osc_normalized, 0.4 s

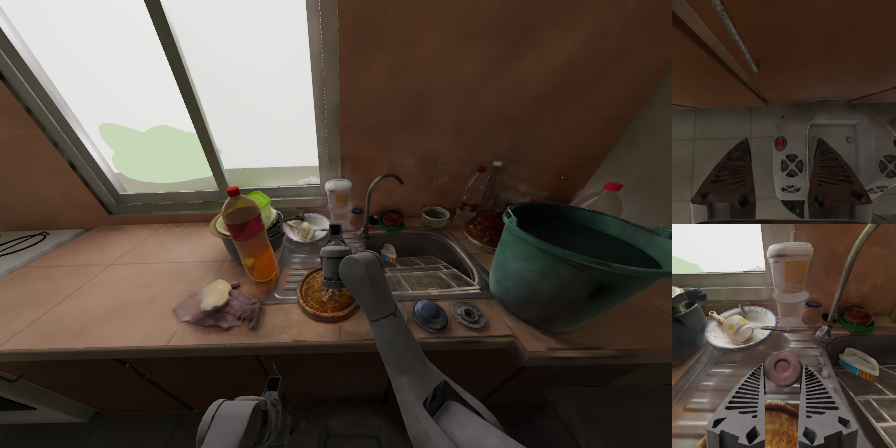R 622 57 66, 82 4 -57, 4 -100 -1, 65. L 198 228 -303, 17 0 -98, 0 -100 0, 119. Base. Camera 50 28 556, 84 4 -55, 2 -100 -3

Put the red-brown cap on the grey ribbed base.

[-0.355, -0.337, 0.109, 0.009, -0.092, 0.180, -0.04, 0.000, 0.000, 0.000, 0.000, 0.000, 0.000, -0.98, 0.000, 0.000, 0.000]
